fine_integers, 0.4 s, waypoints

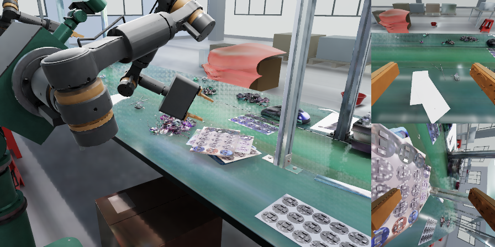R 486 -207 150, 72 -52 -46, 36 -28 89, 71. L 321 495 366, 93 -1 -36, 0 -100 1, 72. Camera -172 -891 479, 59 71 -38, 77 -64 0
48583,-20706,14971,18768,9407,5996,7142,32106,49528,36641,25853,86,17674,7199

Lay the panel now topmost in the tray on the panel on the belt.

38691,-24289,10785,18820,7305,4843,7198,32110,49547,36664,25870,86,17673,7199
